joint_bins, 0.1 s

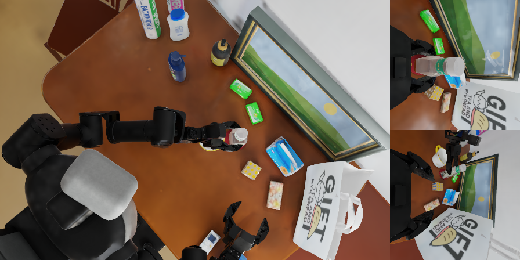R joints 20 -7 -29 -154 19 69 60, 372 -341 217, 79 20 -58, 27 -96 3, 92. L joints -20 3 -38 -99 19 54 8, 520 -124 100, 66 -51 -56, -61 -79 1, 54. Camera 279 -149 1530, 9 11 -99, 76 -65 0

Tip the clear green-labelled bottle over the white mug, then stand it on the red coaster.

128 128 128 128 128 128 128 255 128 128 128 128 128 128 128 221
